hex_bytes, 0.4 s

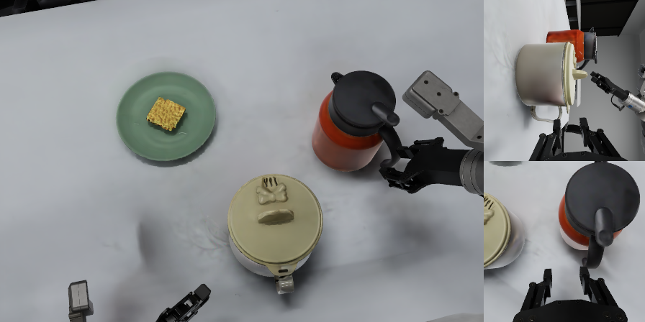R 228 701 274, -42 82 38, 68 1 73, 37. L -58 751 88, 70 17 69, 12 -98 13, 25. Camera 870, 0 93 37, 100 0 0

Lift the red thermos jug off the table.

7C58FB7D778A80589979F800800800800800800A3D
